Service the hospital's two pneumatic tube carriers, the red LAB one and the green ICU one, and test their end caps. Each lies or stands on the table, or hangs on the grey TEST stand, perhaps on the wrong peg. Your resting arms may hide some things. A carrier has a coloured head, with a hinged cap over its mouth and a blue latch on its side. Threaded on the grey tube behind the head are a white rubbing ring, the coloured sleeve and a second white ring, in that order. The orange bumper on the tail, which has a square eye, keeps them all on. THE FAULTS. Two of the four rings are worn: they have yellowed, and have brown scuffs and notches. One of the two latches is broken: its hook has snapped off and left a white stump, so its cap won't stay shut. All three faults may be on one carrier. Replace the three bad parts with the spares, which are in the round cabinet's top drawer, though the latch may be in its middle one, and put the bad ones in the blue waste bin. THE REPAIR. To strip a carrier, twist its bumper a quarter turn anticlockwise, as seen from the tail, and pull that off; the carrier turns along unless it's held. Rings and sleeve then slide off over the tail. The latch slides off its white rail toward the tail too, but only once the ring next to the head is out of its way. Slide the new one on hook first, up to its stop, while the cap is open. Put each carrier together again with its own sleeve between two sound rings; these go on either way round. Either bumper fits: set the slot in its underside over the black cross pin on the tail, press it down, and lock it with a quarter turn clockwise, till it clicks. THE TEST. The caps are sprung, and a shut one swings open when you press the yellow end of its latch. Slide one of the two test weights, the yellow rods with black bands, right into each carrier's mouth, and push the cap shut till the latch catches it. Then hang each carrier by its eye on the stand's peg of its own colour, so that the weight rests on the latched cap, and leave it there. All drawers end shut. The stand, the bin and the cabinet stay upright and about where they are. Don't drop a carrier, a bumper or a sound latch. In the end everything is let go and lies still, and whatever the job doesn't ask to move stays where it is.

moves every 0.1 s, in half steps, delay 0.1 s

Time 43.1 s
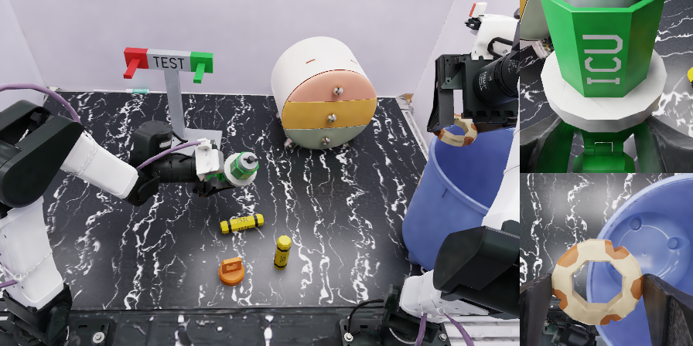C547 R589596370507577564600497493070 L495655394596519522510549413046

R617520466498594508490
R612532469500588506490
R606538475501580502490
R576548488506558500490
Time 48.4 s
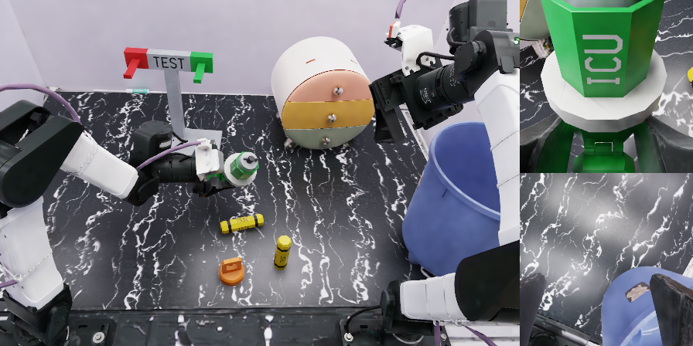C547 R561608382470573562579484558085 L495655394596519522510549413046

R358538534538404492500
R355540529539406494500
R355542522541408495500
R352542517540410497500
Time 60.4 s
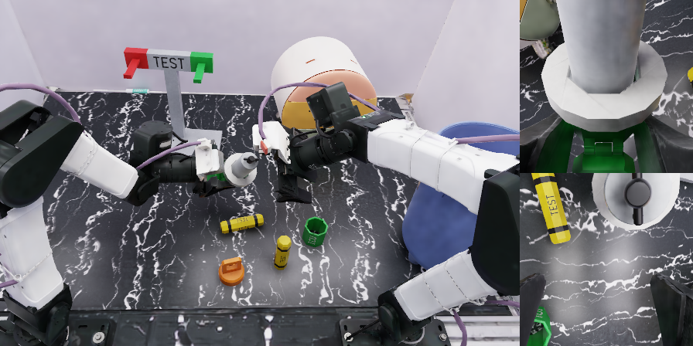C547 R512642383427565522491459591086 L495655394596519522510549413046

R408460518523480515500
R421468518515488512500
R445466518514494510500
R461462520512498509500
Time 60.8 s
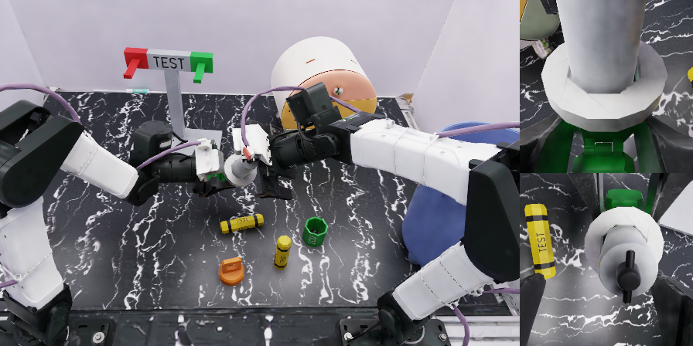C547 R502643383424562518484454587086 L495655394596519522510549413046

R474462520510500509500
R476462518510500509500
R477466515508500508500
R479468515508500508500
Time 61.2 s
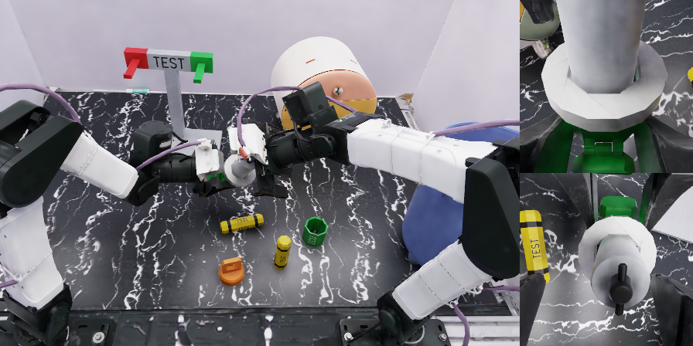C547 R501641384423561520484452586086 L495655394596519522510549413046

R480472511506500508500
R488482507
R493492502
hold
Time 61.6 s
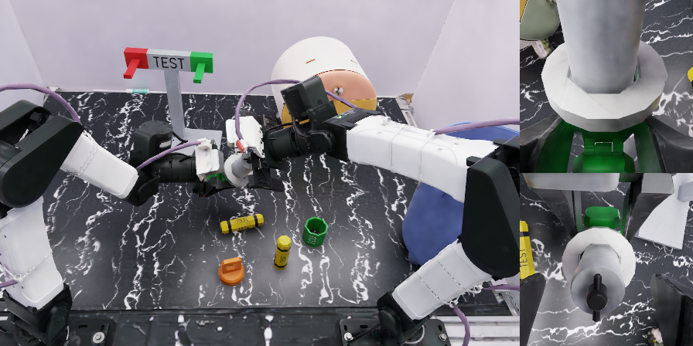C547 R498638385421557522486449585086 L495655394596519522510549413046

hold
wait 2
R496514505
R491526512499500498500
R491528512
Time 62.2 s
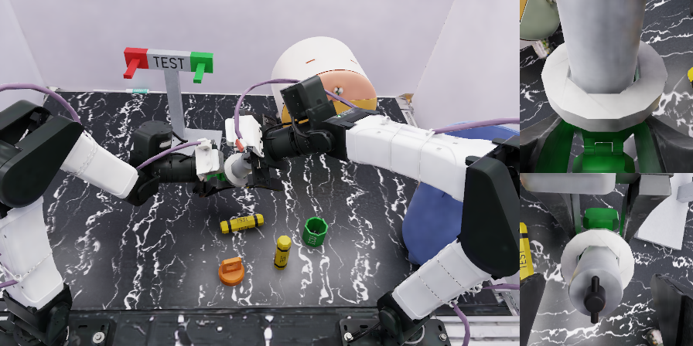C547 R498639386421557522486449585086 L495655394596519522510549413046

R491530512
R493522511498500499500
R492522512
R495522509
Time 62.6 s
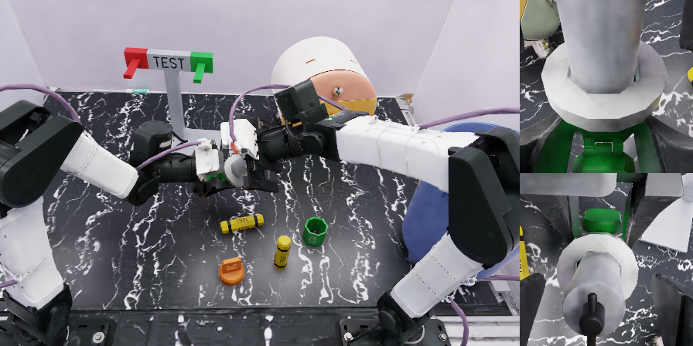C547 R496643388422559521485451586086 L495655394596519522510549413046

R495520509
R496516507
R496518507
R496522505
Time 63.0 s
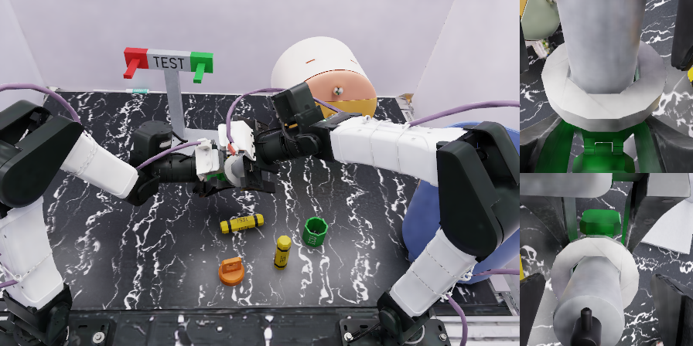C547 R495645389422558521486450586086 L495655394596519522510549413046

R499518502
R502516501
R503512497
R505514495
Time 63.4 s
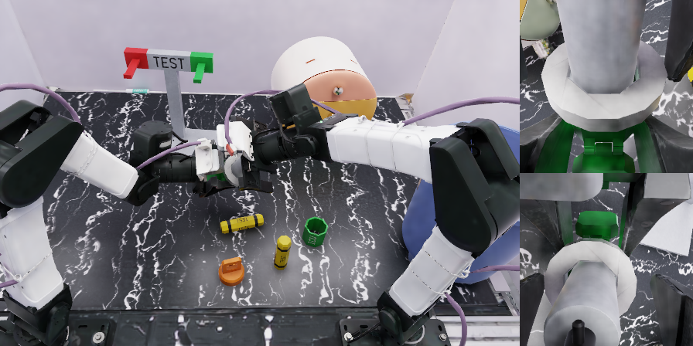C547 R494645390421558521486450585086 L495655394596519522510549413046

R505514495
R505514495
R505514495
R505514495
R506514493
R505512495
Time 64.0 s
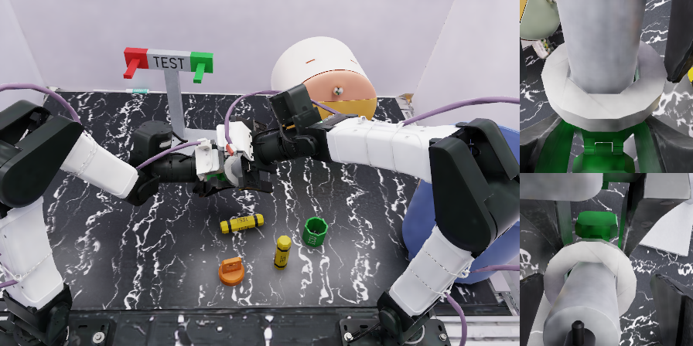C547 R494646390421558521486450585086 L495655394596519522510549413046

R504508495
hold
hold
hold
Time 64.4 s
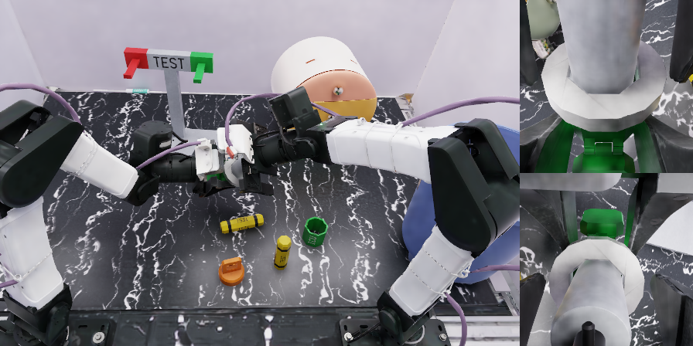C547 R495647390422559521486451586086 L495655394596519522510549413046

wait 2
R501498498498500499460
R501498498498500499460
R501498498498500499460
R501498498498500499460
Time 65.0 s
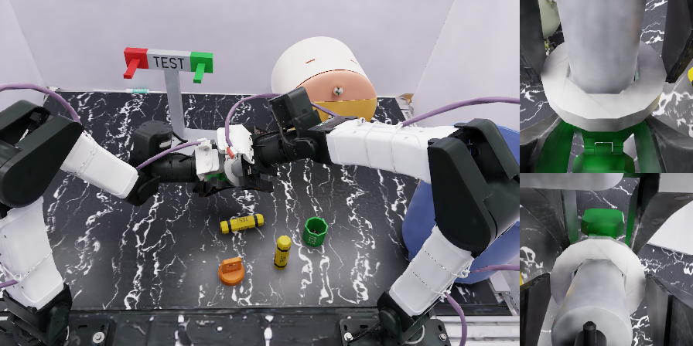C547 R495647390422559520486451586072 L495655394596519522510549413046

R501500498498500499460
R500498500498500499460
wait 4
R502486492
R508474488
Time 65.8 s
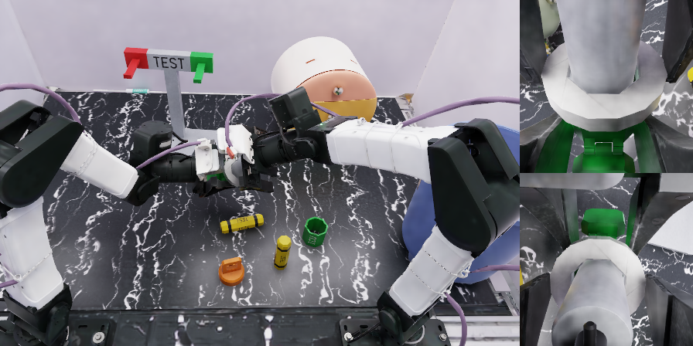C547 R495647389422559520485451586072 L495655394596519522510549413046

R511464482
R516454480
R518444474 L499500504
R520440474 L496500505
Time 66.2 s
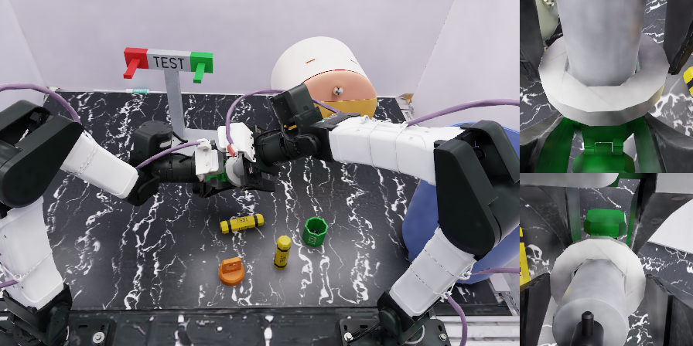C547 R496644387422560519485453587072 L495654393596518520509549413046

R520440474 L496500505
R519444476 L496500505
R517444476 L497500503
R517446476
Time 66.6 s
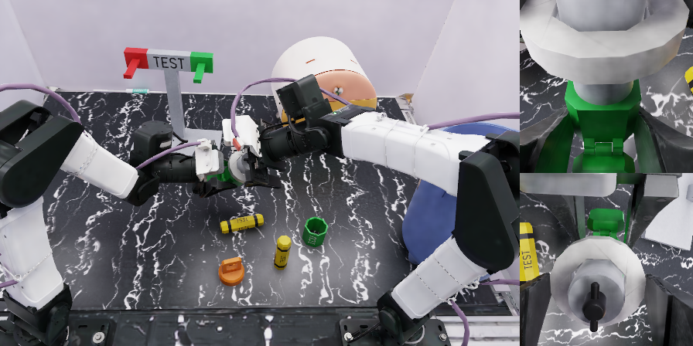C547 R498638384422560519485453587072 L495654394596519521510549413046

R520444474
R520444474
R520444474
R518444474
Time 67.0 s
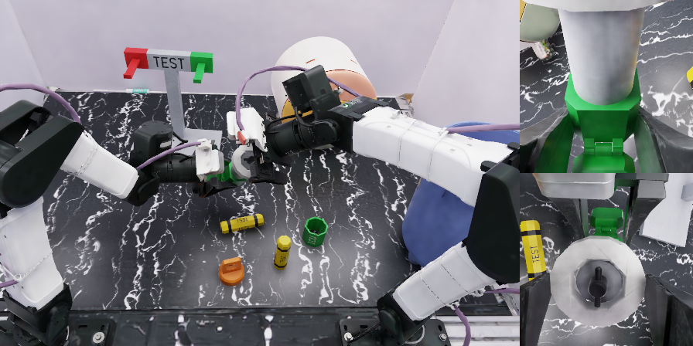C547 R500632381422560519485453587072 L495655394596519522510549414046

R526442472501504502490
R532434474501510504490 L501500496
R563442474491534504490 L504500495
R591458477481556501490 L504502495
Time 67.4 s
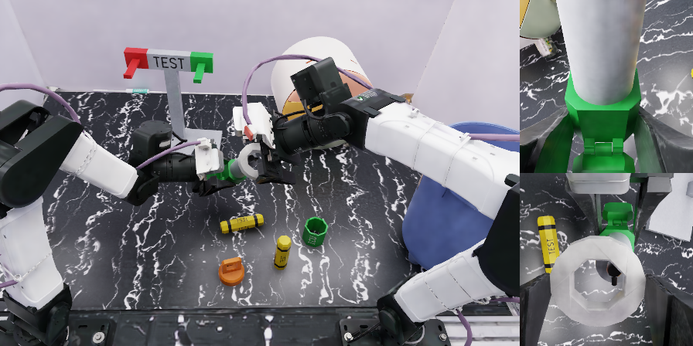C547 R504627376423561519487457589072 L494654395595519523511549414046

R615490488474576497490 L504502495
R626522495471588492490 L504502495
R627564499466594487490 L504500495
R626588503465598484490 L503500497
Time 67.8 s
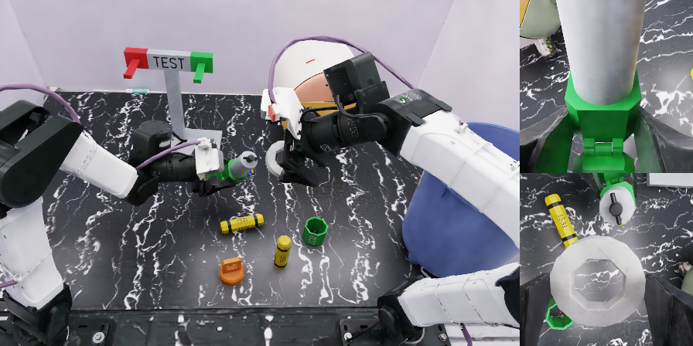C547 R520625373433565536519469593072 L494654395595519523511549414046

R622598509469602485490 L501502496
R620596514475604487490
R617592518482604489490
R616588522489606489490
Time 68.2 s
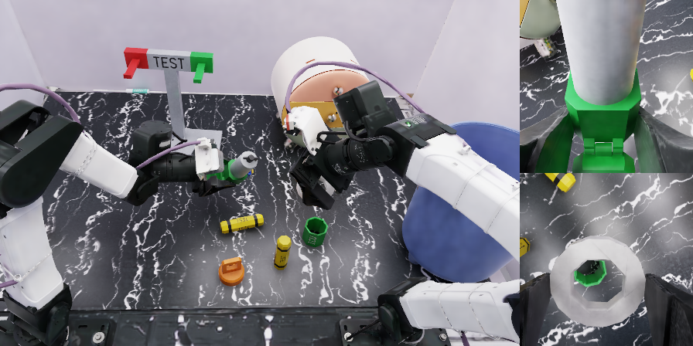C547 R536641372459579546558483580072 L494654394596519523511549413046

R609584526496606493490
R604578531502606494490
R598572535506606500490
R595566540510608503490
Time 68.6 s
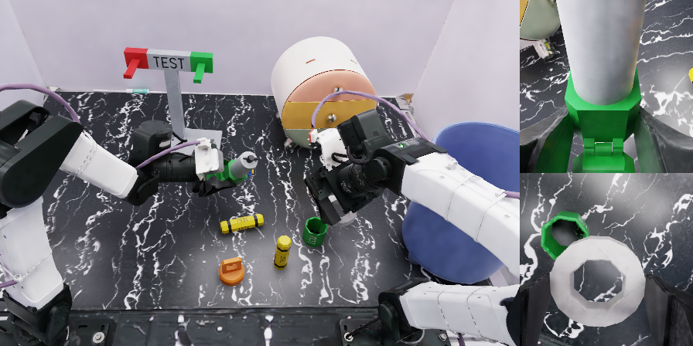C547 R550655371486585550587487547072 L494654394596519522511549413046

R583562544510604509490
R577556546511602513490
R561540548514588516490
R551528549516576517490
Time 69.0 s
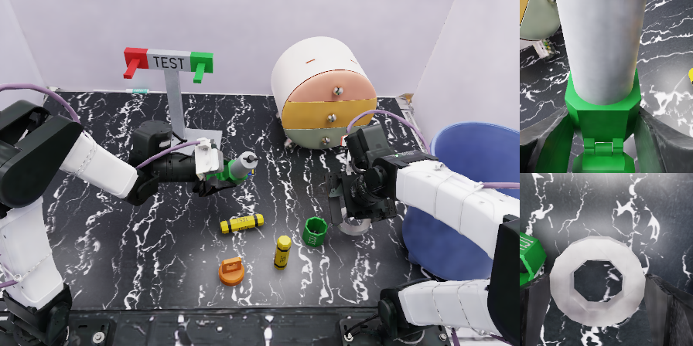C547 R560665374506587549600493502072 L494654394596519522511549413046

R534526541516554511490
R526528532515538506490
R519538522513524499490
R520542518511516497490
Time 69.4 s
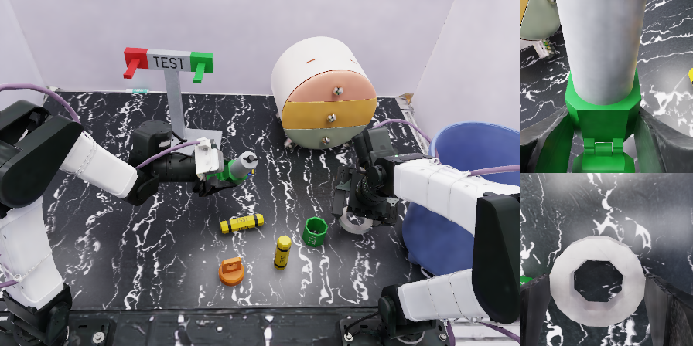C547 R562670377509587548598500481072 L494654394596519522511549413046

R520540518512512493490
R520536518512508493490
R519522520513508491490
R519510520513506491490
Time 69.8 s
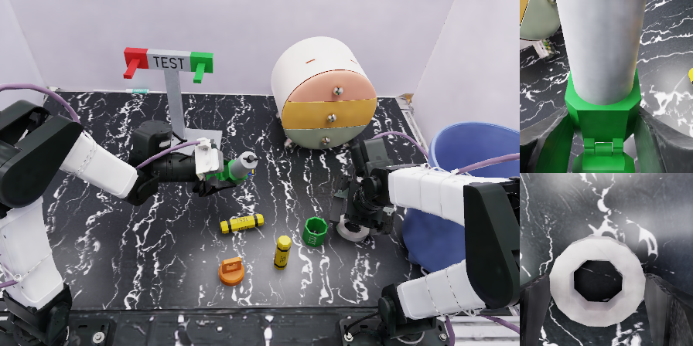C547 R562676377509587548598501479072 L494654394596519522511549413046

R520502518513506491490
R520502512511506491490
R521502508509506490490
R521502508508506492490
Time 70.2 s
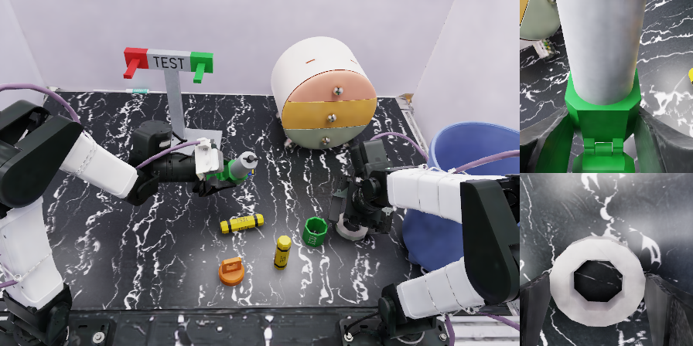C547 R562676378510586550598501479072 L494654394596519522511549413046

R519500507508506492490
R515500504506504493490
R512498501504504495490
R508498500
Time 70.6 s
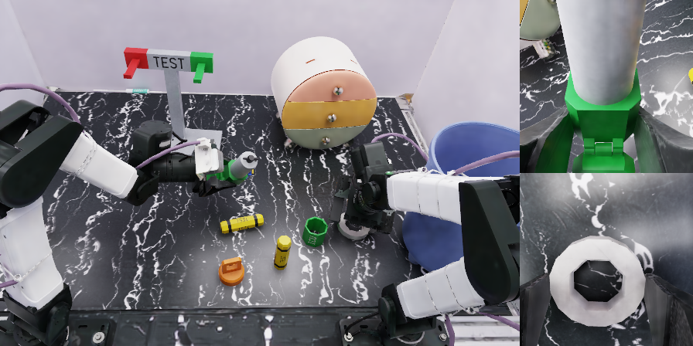C547 R564676379513584552597499477072 L494654394596519522511549413046

R504498499
hold
R496498499
R496498499
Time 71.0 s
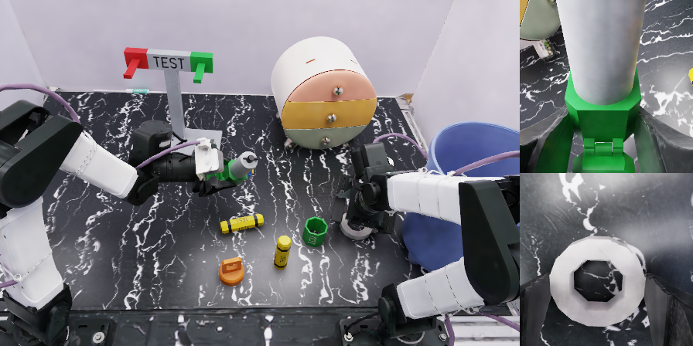C547 R565676379515584552597498476072 L494654394596519522511549413046

R496498499
R497500497
R497500497
R497500497
R497502497
R497502497
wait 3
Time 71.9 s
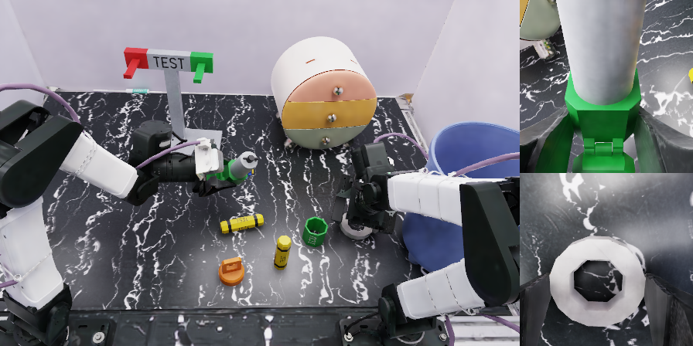C547 R565676379515584552597498476072 L494654394596519522511549413046

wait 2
R498500501499500502516
R499500502499500502516
R500500500500500500516
hold
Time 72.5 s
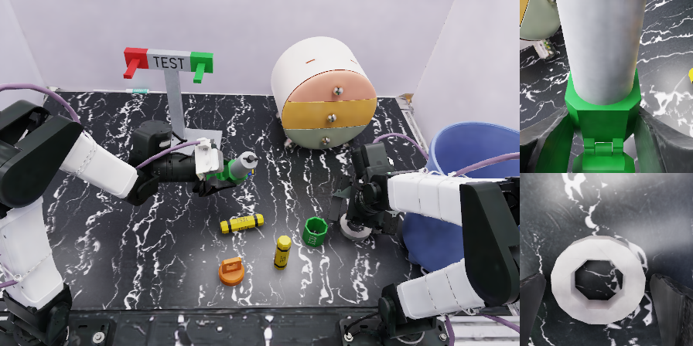C547 R565676379514584552597499476087 L494654394596519522511549413046

hold
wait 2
R501468502
R502436501
R492420506500490500500
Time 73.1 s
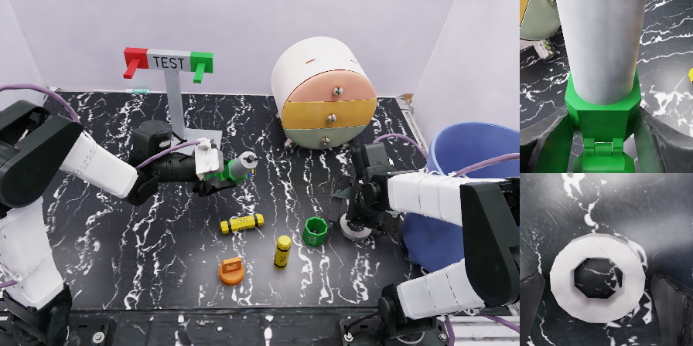C547 R565675378514585551597498476087 L494654394596519522511549413046

R479414515503480503500
R459442514498456506500
R442464509494434507500
R426472513498416508500
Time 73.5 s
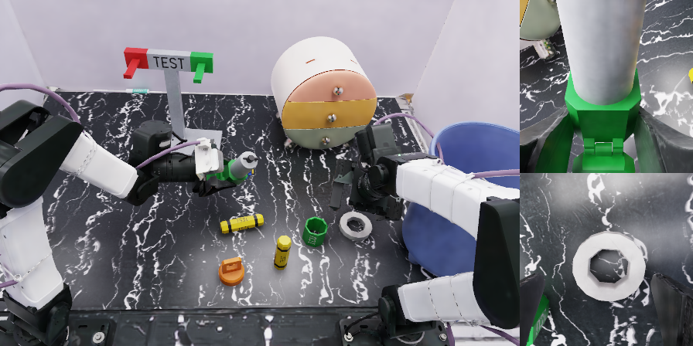C547 R561665380505584553599501488087 L494654394596519522511549413046

R418470519504408509500
R411470521510404509500
R408468525514400510500
R405466528522400510500
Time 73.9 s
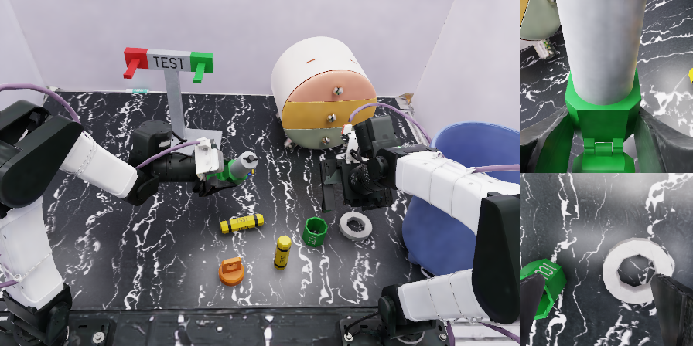C547 R552662381481584550596505528087 L494654394596519522511549413046

R406462532527400514500
R404460534535402516500
R403454536540402519500
R400452539546404521500
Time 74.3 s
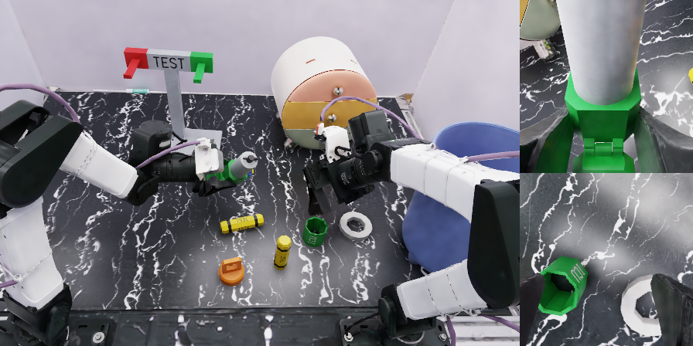C547 R542661382456579543576506565087 L494654394596519522511549413046

R400448539550404522500
R398448538555406526500
R399446537557408528500
R399444535562412531500
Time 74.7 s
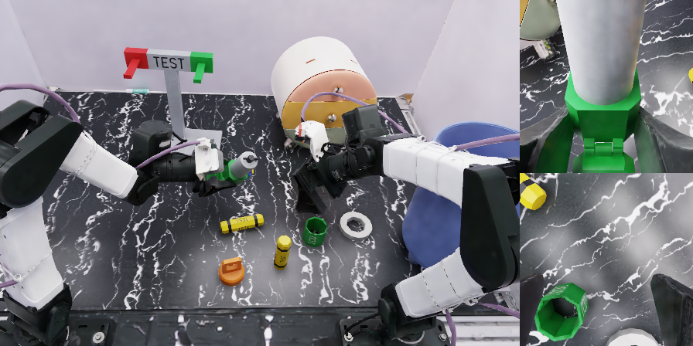C547 R531658385435568533544498590087 L494654394596519522511549413046

R398442532564412532500
R400440531567416535500
R401440529567418537500
R412442526562428538500
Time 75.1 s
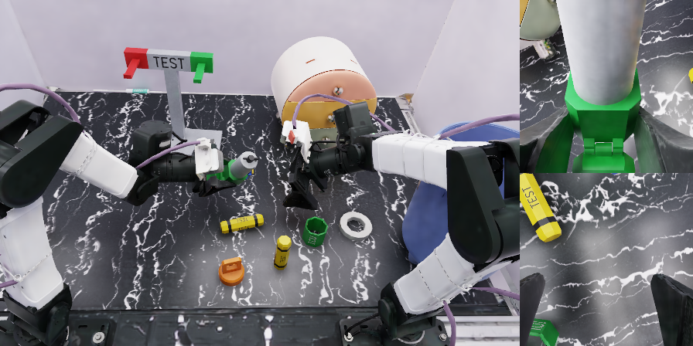C547 R519655389418553520511480597087 L494654394596519522511549413046

R420446520558434537500
R434450515549448532500
R445454512542456528500
R459458507532468521500
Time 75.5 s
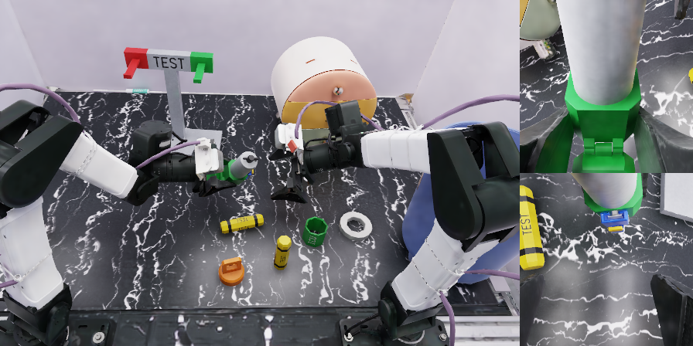C547 R512652391409540509492461592087 L494654394596519522511549413046

R469464506522478517500
R476470504515484514500
R479474502511486511500
R481478503509488511500
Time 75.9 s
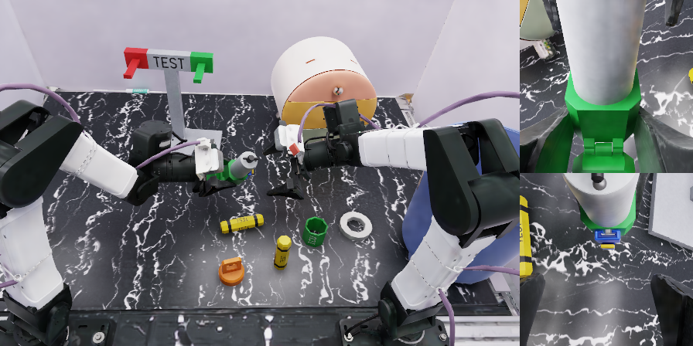C547 R510650392407537507489455589087 L494654394596519522511549413046

R483480502508488510500
R485482502506490508500
R489488501505494505500
R494492500
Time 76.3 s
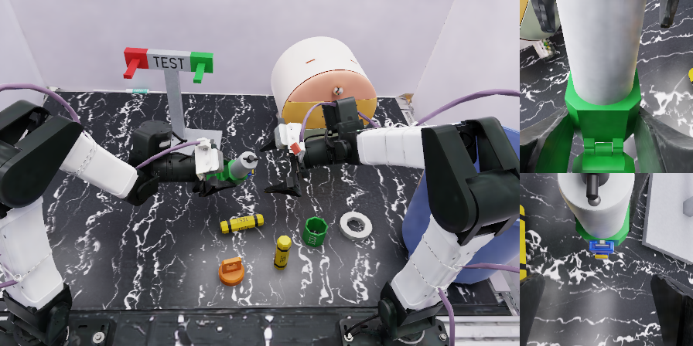C547 R508648392406533504487452587087 L494654394596519522511549413046

hold
hold
R502504499
R502504501
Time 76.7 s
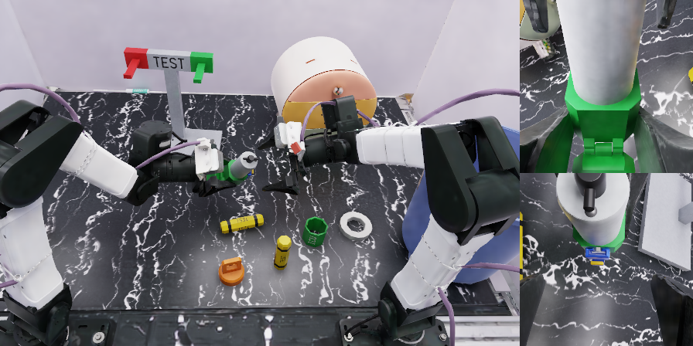C547 R507647392405532503486451586087 L494654394596519522511549413046

R502504501
R502504501
R502504501
R502504501
R502504501
R502504501
R491512502499502498460
R482518505499502498460
R482520505499502498461
R482522505497504497487
